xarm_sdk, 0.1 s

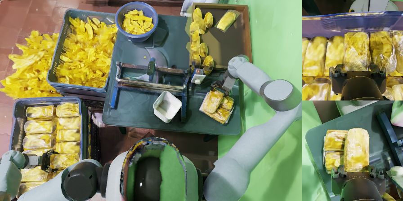R 484 -362 80, -11 6 -99, 43 90 0, 73. L 48 545 -48, 4 -35 -94, -99 -12 0, 84. Camera 47 9 1297, 29 1 -96, 6 -100 1
right.set_servo_cartesian([484.4, -362.4, 79.6, 179.8, -7.0, 154.4])
right.set_gripper_position(600)
left.set_servo_cartesian([47.8, 544.7, -48.4, -180.0, -20.5, -83.3])
left.set_gripper_position(693)

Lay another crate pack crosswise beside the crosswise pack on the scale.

right.set_servo_cartesian([484.7, -361.4, 79.4, 179.9, -6.9, 154.5])
right.set_gripper_position(274)
left.set_servo_cartesian([45.5, 543.8, -48.9, -180.3, -20.5, -83.0])
left.set_gripper_position(688)
